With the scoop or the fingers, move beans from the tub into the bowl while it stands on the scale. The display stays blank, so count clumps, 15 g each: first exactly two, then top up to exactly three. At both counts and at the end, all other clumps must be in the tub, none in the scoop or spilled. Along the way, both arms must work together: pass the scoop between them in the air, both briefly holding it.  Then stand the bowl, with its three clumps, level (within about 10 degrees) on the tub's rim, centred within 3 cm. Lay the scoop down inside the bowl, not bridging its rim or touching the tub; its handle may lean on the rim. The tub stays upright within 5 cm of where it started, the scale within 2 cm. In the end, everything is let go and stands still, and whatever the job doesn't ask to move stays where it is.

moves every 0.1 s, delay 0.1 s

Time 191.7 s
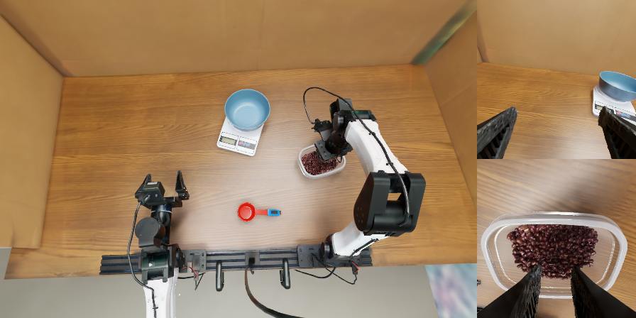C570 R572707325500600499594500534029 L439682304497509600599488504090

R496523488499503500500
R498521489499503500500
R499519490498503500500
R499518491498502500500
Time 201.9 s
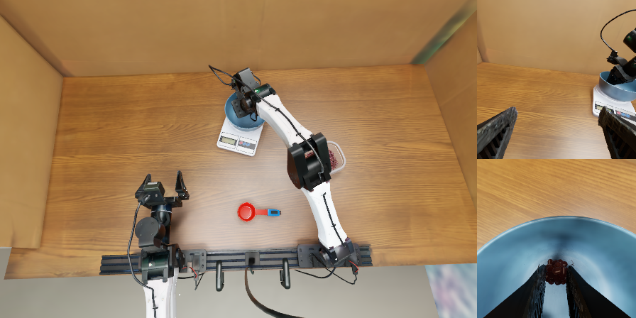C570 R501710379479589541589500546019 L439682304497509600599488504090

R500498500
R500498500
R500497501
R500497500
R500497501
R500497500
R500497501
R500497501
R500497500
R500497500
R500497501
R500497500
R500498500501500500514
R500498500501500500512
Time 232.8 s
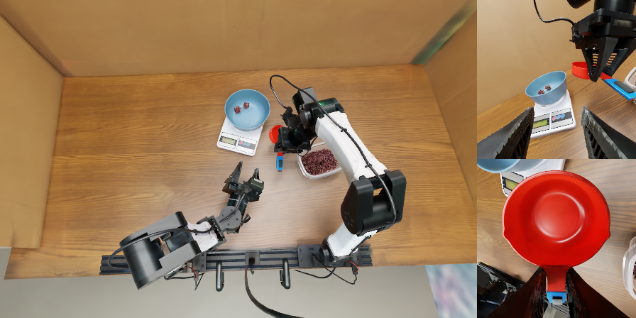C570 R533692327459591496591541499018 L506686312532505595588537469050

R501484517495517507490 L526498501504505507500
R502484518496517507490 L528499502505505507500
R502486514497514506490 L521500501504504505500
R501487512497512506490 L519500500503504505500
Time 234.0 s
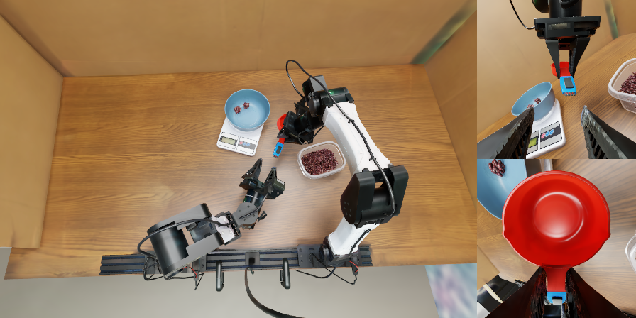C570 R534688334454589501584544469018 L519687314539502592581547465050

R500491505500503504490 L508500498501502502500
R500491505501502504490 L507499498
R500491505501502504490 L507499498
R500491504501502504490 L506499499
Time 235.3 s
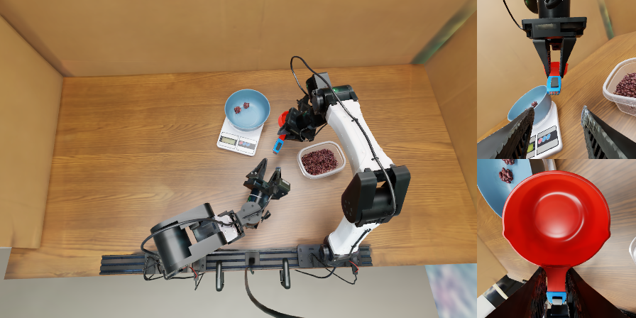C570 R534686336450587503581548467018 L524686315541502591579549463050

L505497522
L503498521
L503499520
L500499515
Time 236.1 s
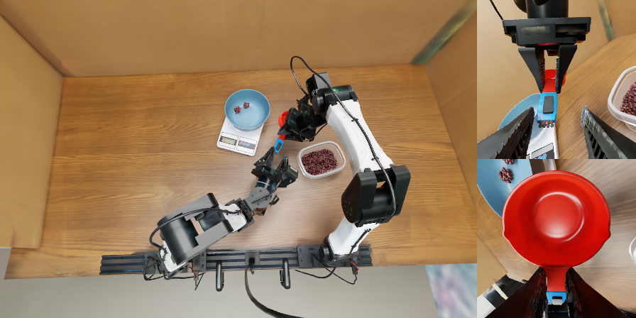C570 R534686336450587503581548467018 L528686324542502591578549462050

L498500513
L498500512
L497500510
L496500508
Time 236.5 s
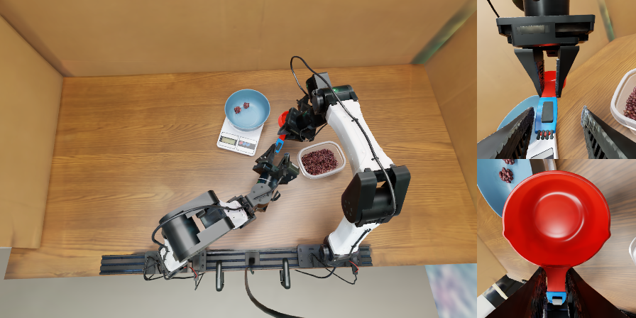C570 R534686336450587503581548467018 L529685326542502591578549462050

L495500507
L494500506
L494500506
L494500506
L495500505
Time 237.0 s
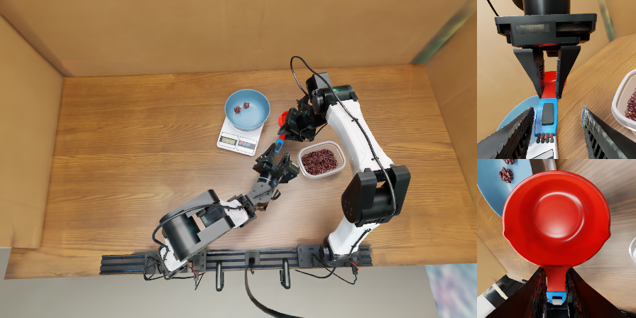C570 R534686336450587503581548467018 L529686327542502591579549463050

L497500503
L499500501
hold
hold
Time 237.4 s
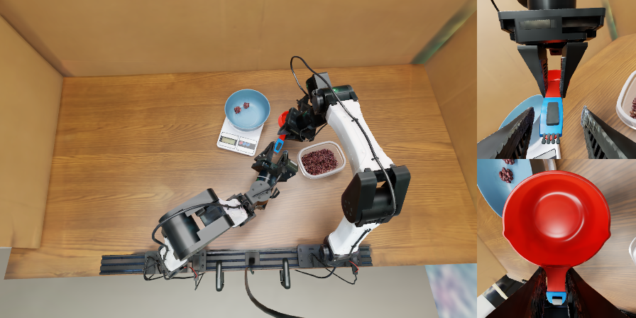C570 R534686336450587503581548467018 L528686327541502591579549463050

L500500500500500500460
L500500500500500500460
L500500500500500500480
R497498500 L502501498500501500490
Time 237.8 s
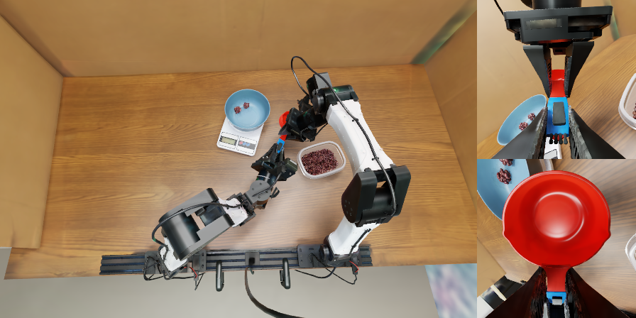C570 R535686336451587503582547467018 L528685328540502592579549464020

R497498500 L501501498500501500490
R497499500 L501501498500501500490
R497499500 L501501498
R497499500 L501501499
R497499500
R498499500
R498499500 L501501499
R498499500
R498499500
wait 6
R499499500500500501522
R499499500500500501522
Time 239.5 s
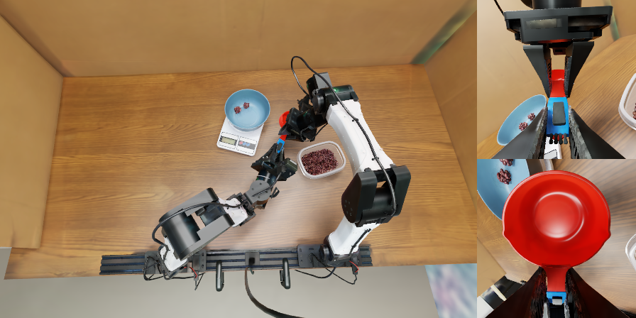C570 R535686336450587503581548467024 L528685328541502591579549464020

R500500500500500500515
R504502500 L497499501
R504502500 L497499500
R504502500500500497500 L497500500
R510490497 L497500501
R516478494 L497500501
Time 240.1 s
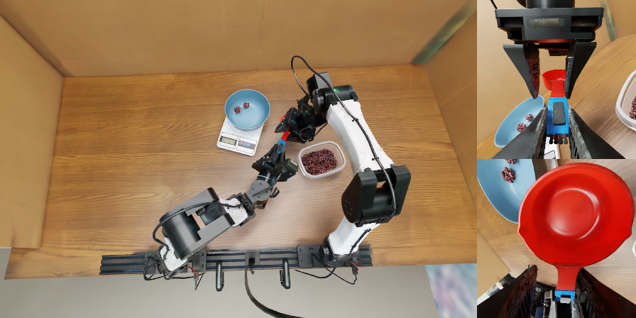C570 R534685335449586502580549466039 L528686328542502591579549463020

R522469493502498497500 L497499501
R527465493505497497500 L498499500
R534476490507491492500
R539487487509485487500
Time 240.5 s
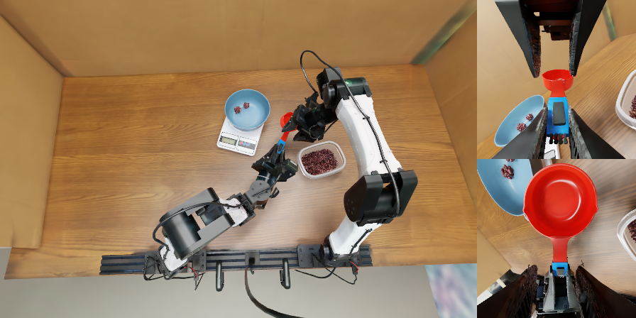C570 R541676332450586498581547465039 L528686328542502591579549462020

R541504487510480483500 L492499490
R542516487510477481500 L486499479
R542525484508476480500 L478493473501498499490
R542531481506476479500 L475480473502497498490
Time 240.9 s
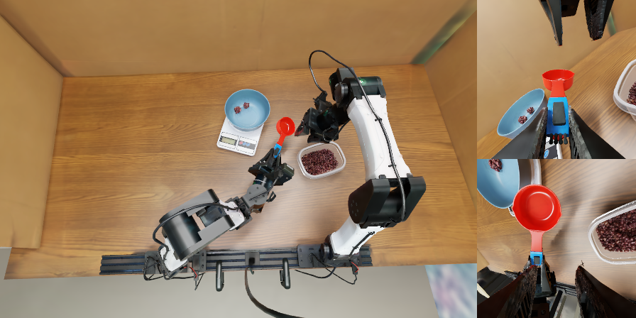C570 R551679329462592497592537484039 L524690322541505591577551462020

R542532481505477479500 L469472482502494497490
R543531480504477479500 L466470488502493497490
R543530480504477479500 L464472492502492498490
R544530480504477479500 L463474494502492498490
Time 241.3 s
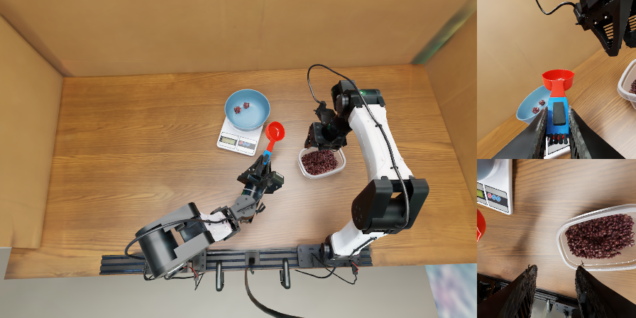C570 R561689326478598497597522506039 L514682317537503593580550467020

R543530479503477479500 L462475495502492498490
R542529479503478479500 L460475496502492499490
R532518483501484484500 L459475497501491499490
R522508487499490489500 L459474497502491498490
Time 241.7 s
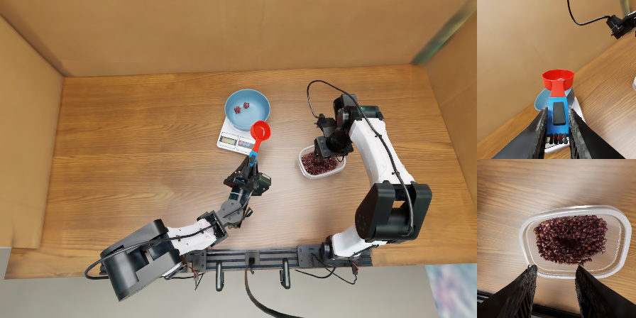C570 R570698323494600499596506526039 L502676314530504595582551472020

R514501492499494492500 L472480498502493498490
R511501493500497494500 L475484499502494498490
R509500493500498495500 L476488499500494500490
R508500492499499496500 L474486498501494500490
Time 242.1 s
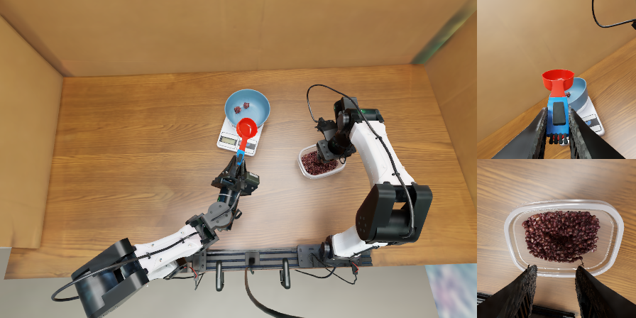C570 R572698322497600499595503530039 L494671313524503597583551477020

R507500494499499497500 L480486499502496498490
R505501495 L483490499501496499490
R502501496 L485494500500497500490
R500500498 L486492499501497499490
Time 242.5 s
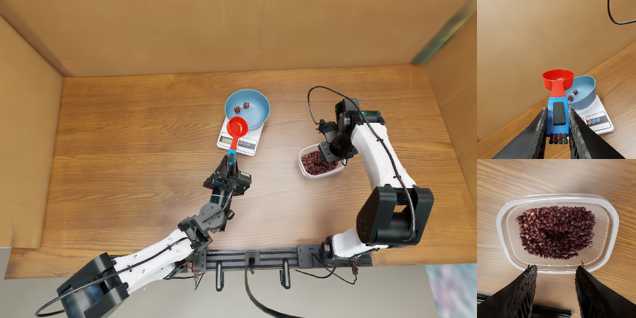C570 R574698321500600499595500531039 L489668312521502598584550480020

L487491500501497499490
L488494499
L488494500501497499490
L489492499501497499490
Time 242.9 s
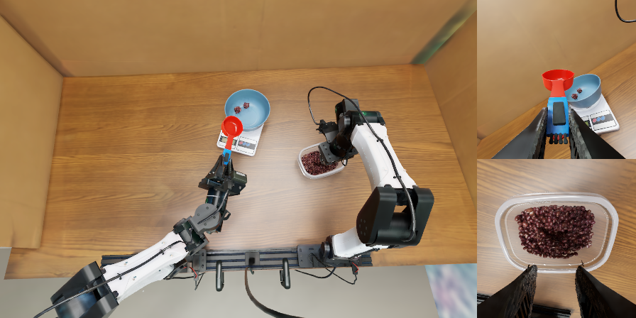C570 R574698321500600499595500531039 L486666312519502598585550483020

L490495500
L492495500
L494495501
L496498501
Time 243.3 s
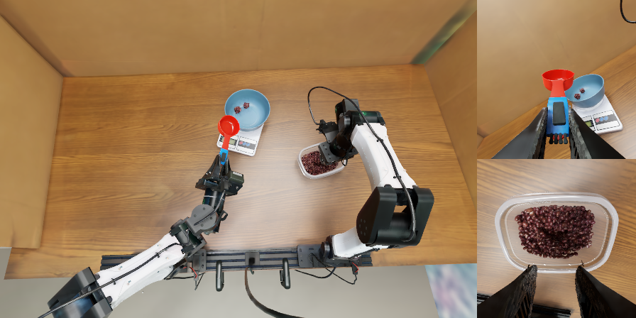C570 R574698321500600499595500531039 L484665312518502598585550483020

L496497501
L496497501
L496497501
L497497501
L498498500
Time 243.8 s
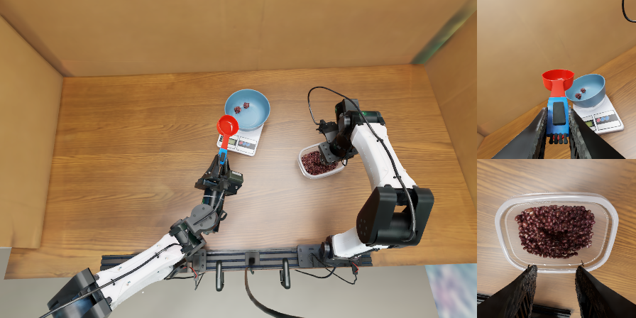C570 R574698321500600499595500531039 L484665312517502598585550484020

hold
hold
hold
hold
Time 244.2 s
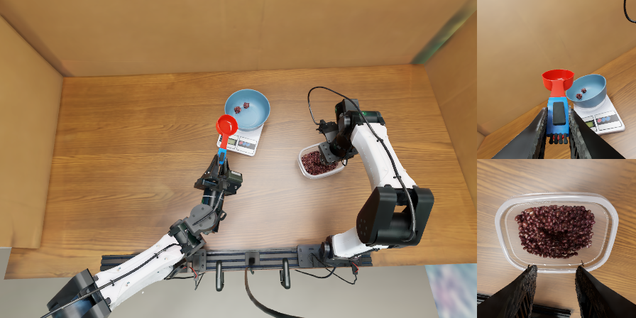C570 R574698321500600499595500531039 L483665312517501599586549484020

R494509501500500500489
R487518501500500500489
R481527500499500500494
R477531499
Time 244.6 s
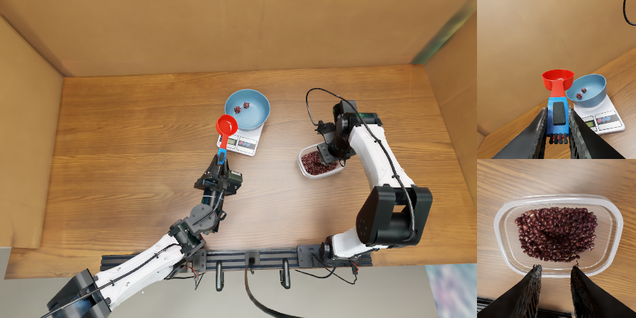C570 R571701321500600501595499531029 L483665312517501599586549485020

R481534498
R487536496496501500500
R492533495496501500500
R495529495496501500500
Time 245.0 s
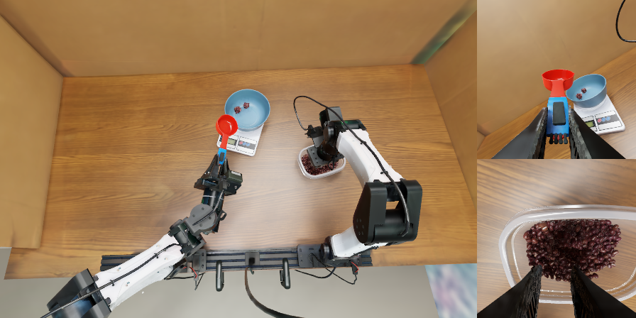C570 R566709322500600502595499531029 L483665312517501599586549485020

R496525496496500500500
R497523496496500500500
R497520496496500499500
R498518496496499499500
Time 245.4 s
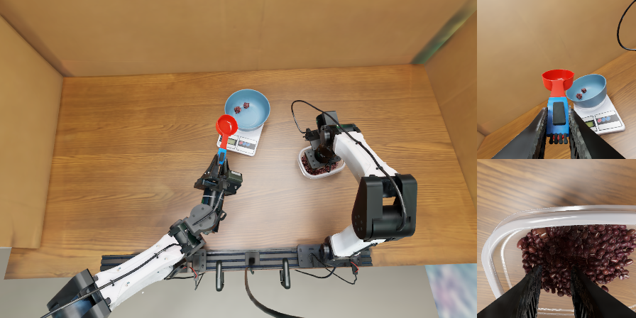C570 R566713322500600502595499530029 L483665312517501599586549485020

R498518496496499500500
R498519496496499500500
R498520495496499500500
R498519495496500500500
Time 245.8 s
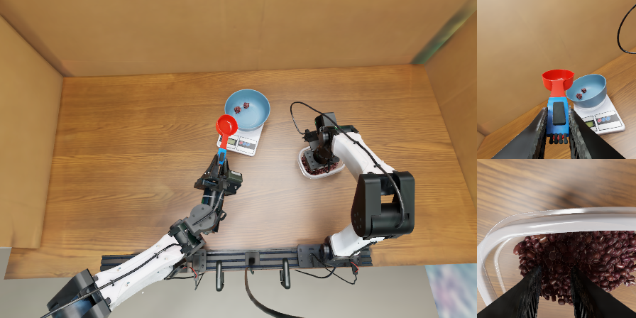C570 R566716322500600503595499531028 L483665312517501599586549485020

R498517494496500500500
R498515494496499500500
R498513495496499500500
R498512495496499500500
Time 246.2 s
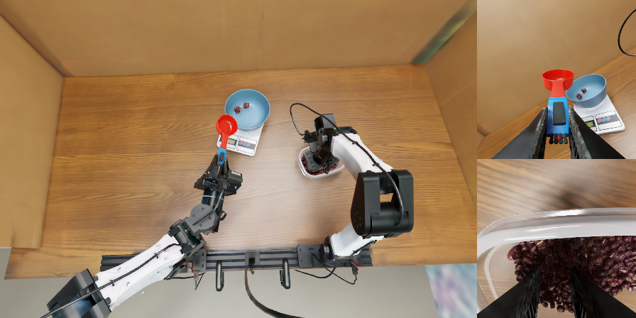C570 R566717322501600502595498530028 L483665312517501599586549485020

R498512495496499500500
R498511495496499500500
R497509495497499500500
R497507496
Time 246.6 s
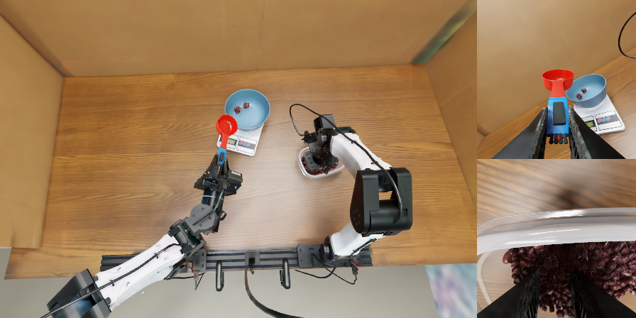C570 R566718322501600501595498530028 L483665312517501599586549485020

R497506496
R497505496
R497504495
R497504496
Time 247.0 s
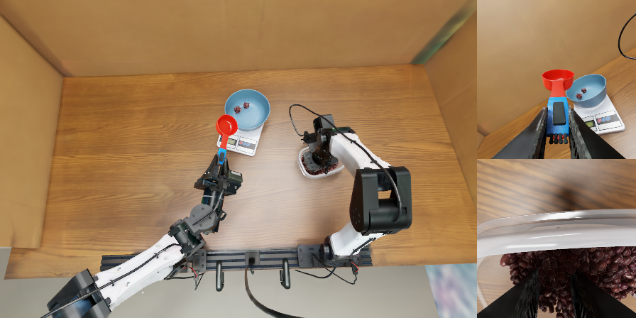C570 R566719322502600501595498531028 L483665312517501599586549485020

R497503496498500501481
R497503496498500501481
R500503496498500500490
R501502497498501500491
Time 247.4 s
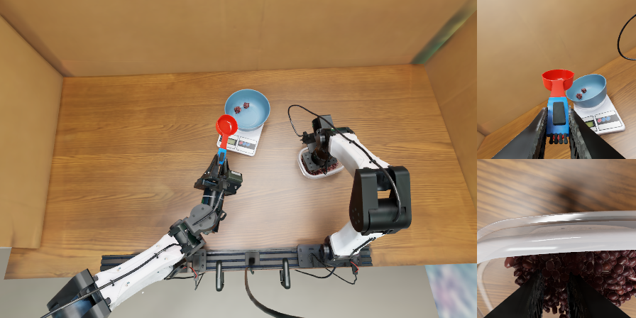C570 R566719322501600501595499531019 L483665312517501599586549485020

R500502497498500500491
R500502498
R500502498
R500502498
R500502498
R501502498
R500502498
R500502498
R500502498
R500492500
R500483501
R500473503
R500466507
